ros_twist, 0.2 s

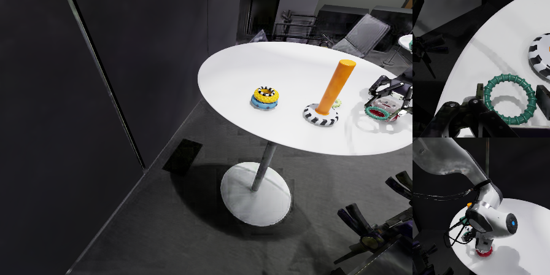R 441 -110 64, -3 77 -64, 100 2 -2, 64. Camera 272 544 403, 63 -30 -72, -43 -90 0

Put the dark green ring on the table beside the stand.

twist: {linear: {x: -0.018, y: 0.062, z: -0.042}, angular: {x: 0.00, y: 0.01, z: 0.00}}
gripper: {position: 0.024}
